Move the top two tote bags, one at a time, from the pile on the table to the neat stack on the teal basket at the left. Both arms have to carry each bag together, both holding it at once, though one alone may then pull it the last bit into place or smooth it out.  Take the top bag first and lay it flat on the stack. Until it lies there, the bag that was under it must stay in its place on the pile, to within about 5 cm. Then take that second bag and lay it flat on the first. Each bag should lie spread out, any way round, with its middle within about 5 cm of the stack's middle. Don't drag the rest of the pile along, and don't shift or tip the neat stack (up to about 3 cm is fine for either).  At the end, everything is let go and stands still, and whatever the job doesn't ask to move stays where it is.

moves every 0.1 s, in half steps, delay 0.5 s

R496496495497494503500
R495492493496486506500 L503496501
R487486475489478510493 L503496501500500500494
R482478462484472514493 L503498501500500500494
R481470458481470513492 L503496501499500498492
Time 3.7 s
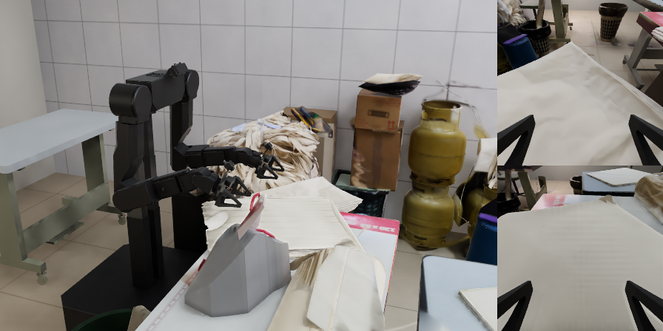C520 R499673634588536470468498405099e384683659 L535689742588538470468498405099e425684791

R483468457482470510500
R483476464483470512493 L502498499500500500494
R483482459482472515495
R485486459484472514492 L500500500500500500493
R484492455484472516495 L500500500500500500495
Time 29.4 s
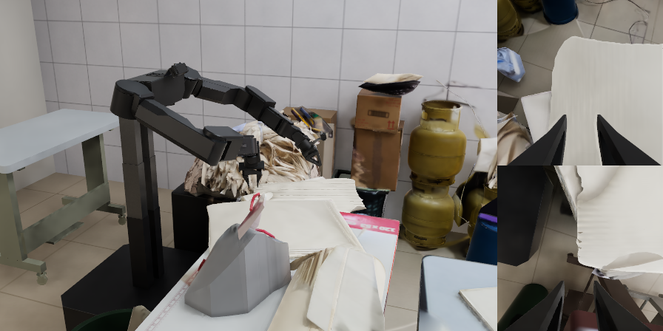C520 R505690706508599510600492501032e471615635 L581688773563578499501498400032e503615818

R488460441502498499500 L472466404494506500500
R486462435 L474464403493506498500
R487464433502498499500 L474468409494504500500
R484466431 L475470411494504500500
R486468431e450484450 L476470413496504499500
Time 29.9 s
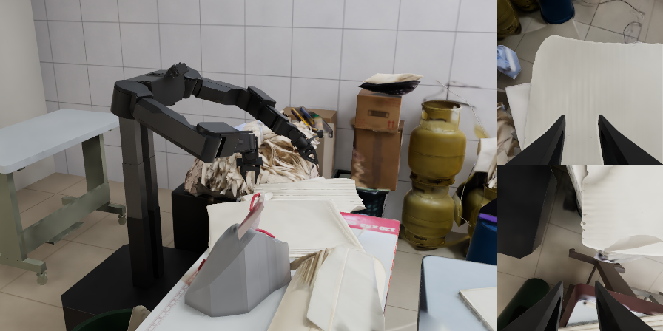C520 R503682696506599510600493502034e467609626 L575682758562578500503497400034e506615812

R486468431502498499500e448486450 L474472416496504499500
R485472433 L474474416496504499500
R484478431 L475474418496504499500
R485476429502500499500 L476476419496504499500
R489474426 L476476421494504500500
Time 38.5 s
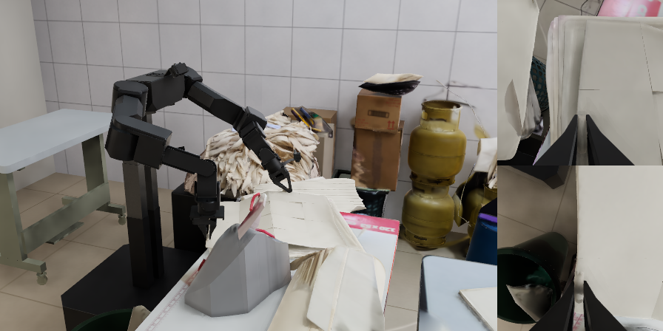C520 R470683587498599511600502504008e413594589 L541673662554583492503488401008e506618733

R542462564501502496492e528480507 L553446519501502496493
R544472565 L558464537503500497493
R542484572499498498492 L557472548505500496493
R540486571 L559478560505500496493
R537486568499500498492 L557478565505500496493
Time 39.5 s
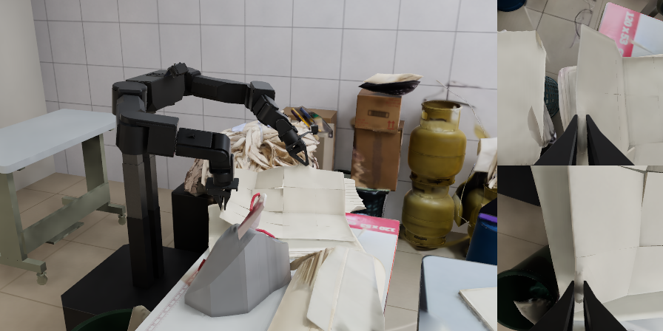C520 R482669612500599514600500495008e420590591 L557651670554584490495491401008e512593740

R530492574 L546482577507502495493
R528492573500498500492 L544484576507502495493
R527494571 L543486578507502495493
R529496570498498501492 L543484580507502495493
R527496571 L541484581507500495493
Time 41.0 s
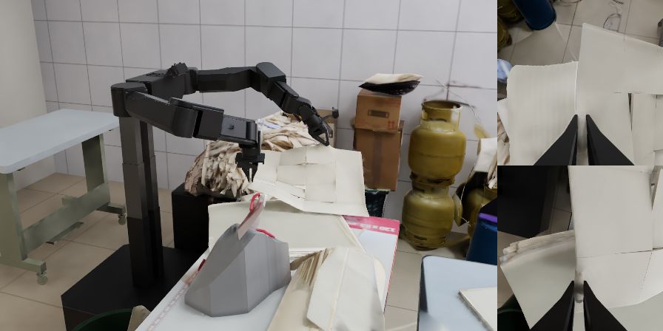C520 R503665660502599513600499493008e452584609 L580647716555583501490507401008e517581773

R518514576 L526500584507498495493e492506556
R518514576e538534546 L521510584505498496493
R517518577e536538547 L520512586507500495493
R515522579502502499492 L519516589509498497493
R514524576 L517520591509498497493
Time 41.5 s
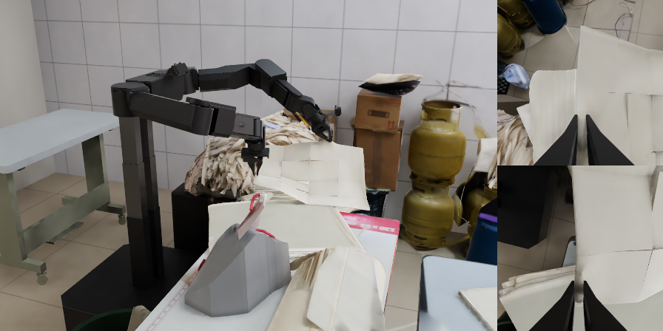C520 R508667680502599513600499494008e464586621 L587648735558581507489516402008e516580784

R514524576 L517522590508498497493
R508534569501500497492 L513530591508496497493
R504540564e522546545 L509540592509496497493
R495554553499500498492 L501554580508496497493
R493564547 L495564570505496496493
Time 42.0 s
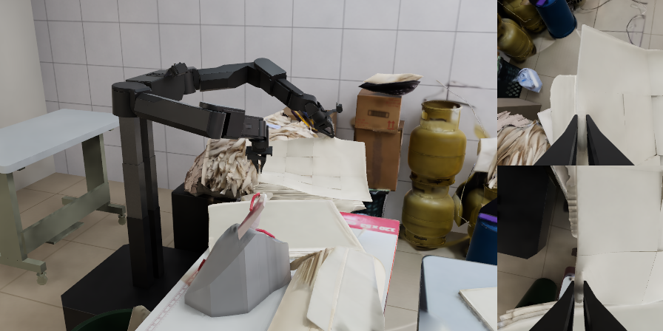C520 R512671698503599513600498493008e472593632 L591649751560580509489520403008e514581794

R489568534499498498492 L488572557503496497493
R488572526 L484572550503496497493
R481576517497500499492 L483572542501496496493
R481576513 L484570538e491554529
R478576510498498501492e492562513 L484572538497498497493
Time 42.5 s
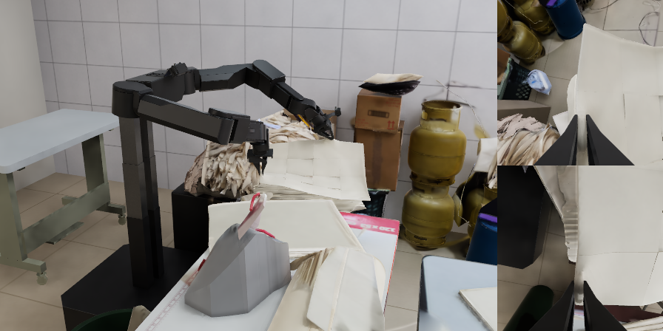C520 R513679711506599512600495493008e477601642 L592657764562578513490524403008e513584801

R482576509497500499492e490564514 L486572539494498496493
R481574513502502499492 L487572541493496498493
R486564514 L492572543493496498493
R492550507 L496570550491496499493
R493540505 L498566556489496500493
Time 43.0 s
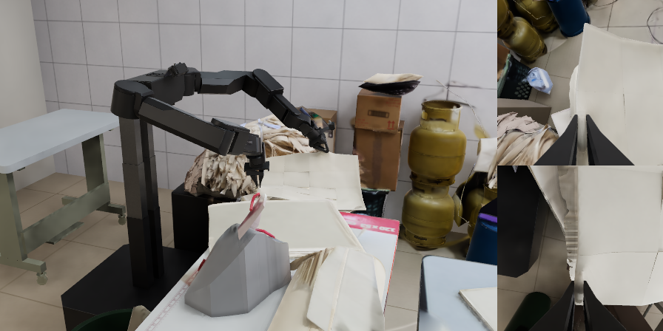C520 R511696715509599511599491494008e478612647 L589675771564575514492525404008e512596805

R496528501 L504560564487494500493
R498522501 L506558566485494501493
R499516503 L503538552492496501493
R497514503 L501536540494498502493
R498512505e495516504 L506532528492500501493
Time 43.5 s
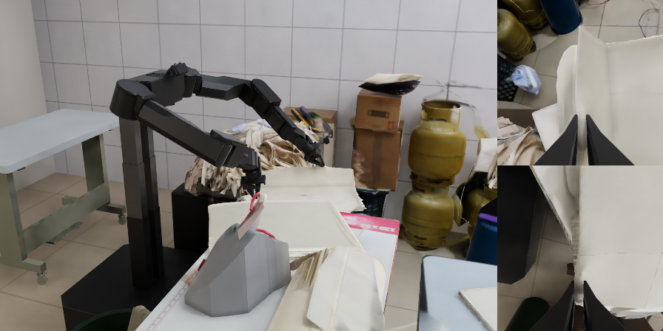C520 R507710716510599511599491495008e476622649 L585692774566575506490516402008e510607808

R498510505e494516502 L502538535494498500493
R496508508 L499536532496496501493
R499504504 L500526525496498501493
R501502504 L504518518
R501504502 L505518513497498499493
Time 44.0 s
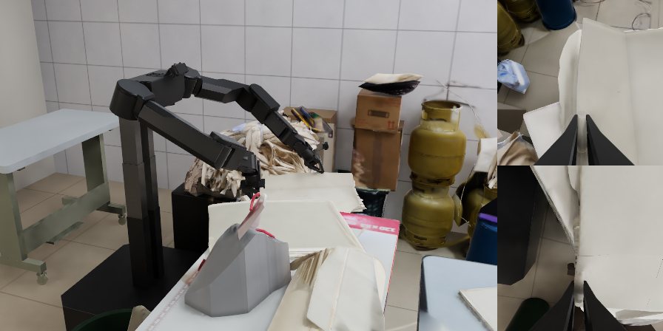C520 R507714716510599511599490495008e475624650 L587702780565576497490505401008e508613811

R499504503 L504516511
R498506501 L504516511
R498506501 L504516511497500499493
R498506501 L504516511
R498506501 L503512514
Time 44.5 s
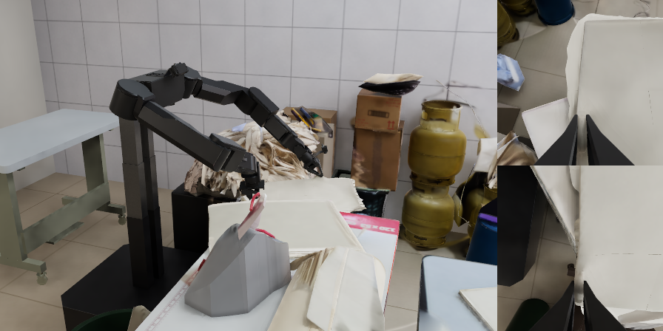C520 R506715716510599511599490494008e475626650 L586708785564576494491500400008e506617812

R498504501 L503506509
L503502509
L503502509
L503502509
L503502509
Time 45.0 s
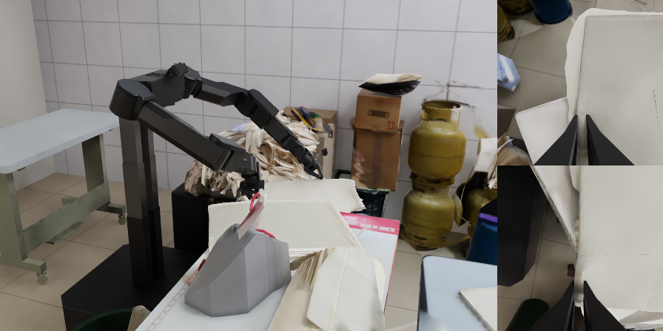C520 R506715716510599511599490495008e475626650 L586711785564576492490497401008e506619811

L503500509
L503498508
L503498508
L501498508
L501498508
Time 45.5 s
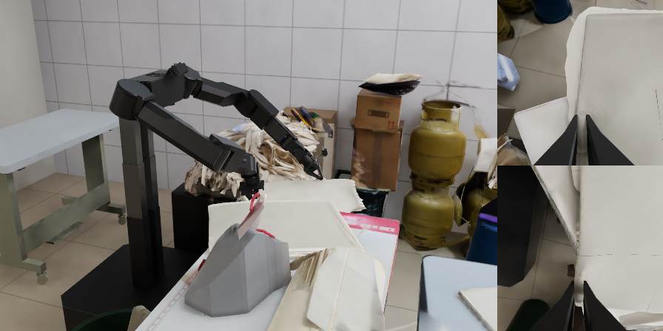C520 R506715716510599511599490495008e475627650 L586712785564576491490497401008e506620810

L501500504
hold
hold
L501498504
hold
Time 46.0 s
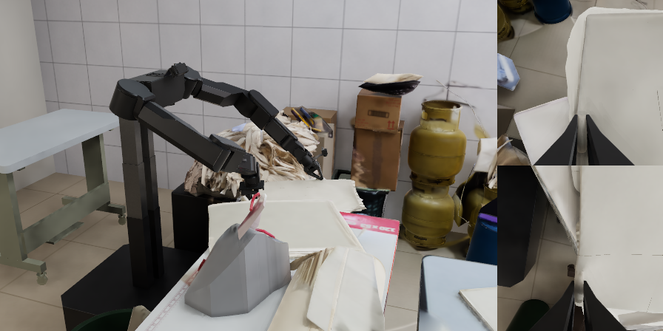C520 R506715716510599511599490494008e475627650 L587712785564576491490497401008e506620810

hold
R500502500497500499514 L500500500500500500514
R502502499497500499513 L500500500500500500514
R500500500500500500511 L500500500500500500512
L497502491
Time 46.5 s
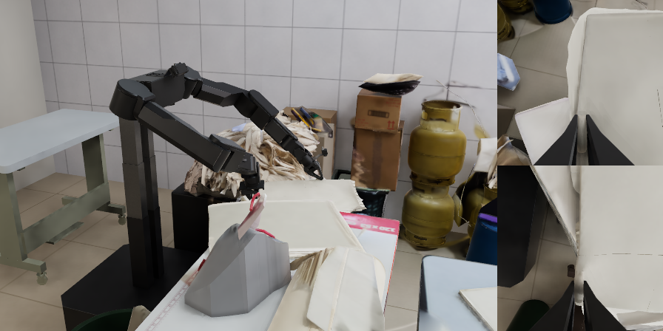C520 R506715717510599512599490494008e475627650 L587712785564576492490497400008e506620810

L496502489
L495502491
L495502493
R501484502 L497492492
R499472503 L497482492
R501450502 L497462492
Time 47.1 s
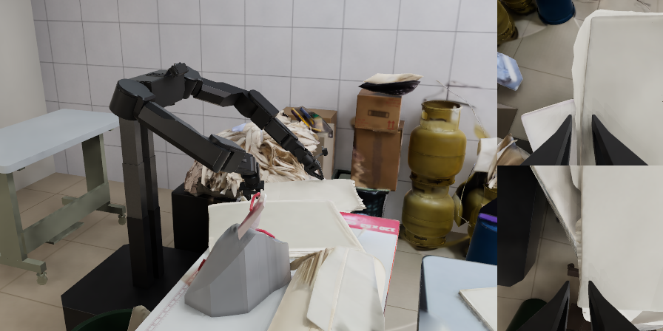C520 R506716716510599511599490494020e475627651 L587712787565576493492498400020e506620810

R503430503 L498448501
R507420502503500497511 L507430502499500498511
R506424498503500497511 L507430502499500496511
R496426501504500499520 L503434497497502499520
R491426505504500499514e494480472 L500436500498500501515
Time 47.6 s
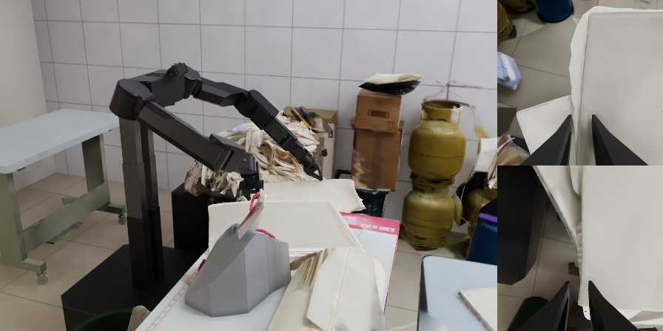C520 R505713717509599509599491495020e475625650 L585712785563577493491498400021e506618812

R489424506503498497521e494480472 L505430502499500496521
R486426507504500499514 L503430503499502496514
R483426506504498499521 L499432504499500498521
R486424507503498497514 L501430504499500498515
R491452503501498497508 L500454500499502498508
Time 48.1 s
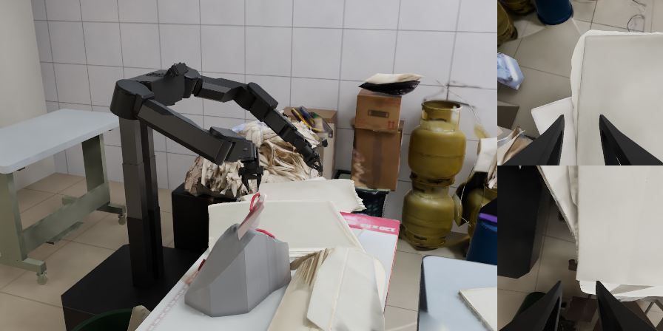C520 R505698717510599509599491494039e476618646 L586699785563577492491497400040e505611817

R496476501 L501478502
R499494498 L498498507
R499494498 L498496507
R499494498 L499496509
R499494498 L499496509
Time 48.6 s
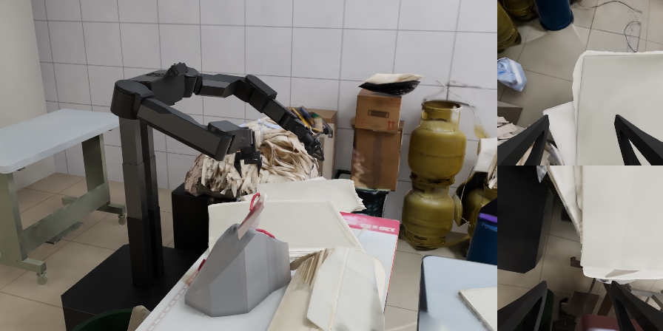C520 R502683719510599510599490494068e475613642 L586685785564577492491497400069e503604822

R501494497 L501494508
R501496497 L501494504
R501496497 L502496499
hold
hold
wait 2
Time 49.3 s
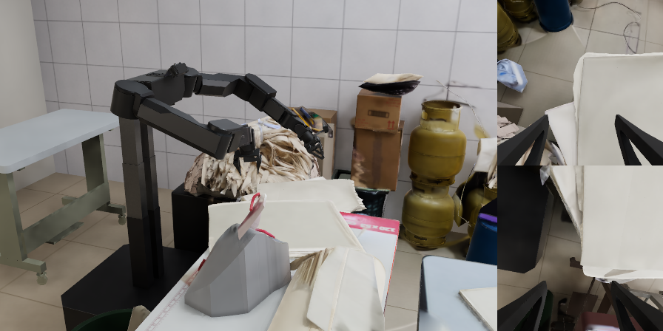C520 R501681719510599510599490495068e475612641 L586683786564576492491497400069e503602823

hold
hold
hold
hold
hold
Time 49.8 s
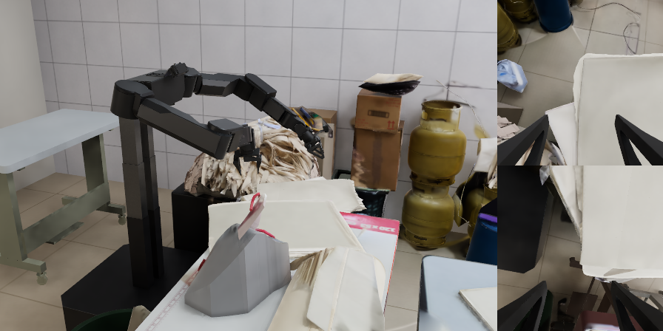C520 R501681719511599510599490495068e475612641 L586683786564576492491497400069e503602823

hold
hold
hold
hold
hold
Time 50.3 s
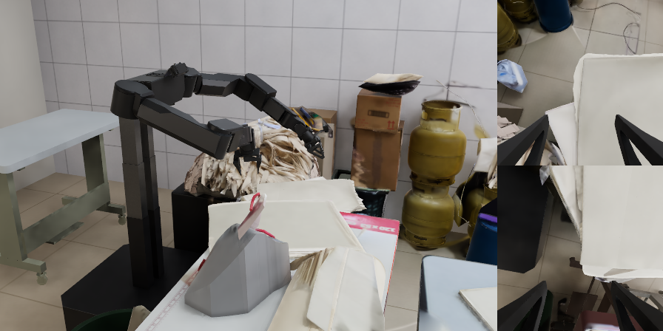C520 R501681719511599510599490495068e475612641 L586683786564576492491497400069e503602823

hold
hold
hold
hold
hold
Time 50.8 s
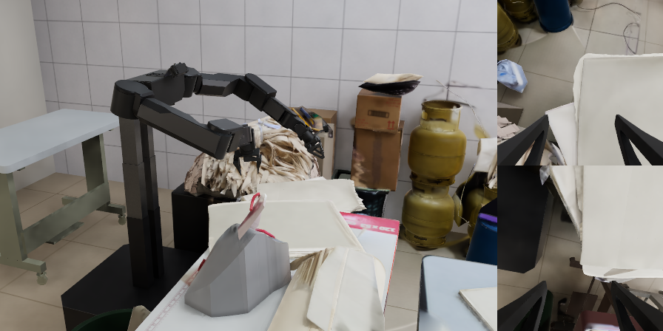C520 R501681719511599510599490495068e475612641 L586683786564576492491497400069e503602823

done
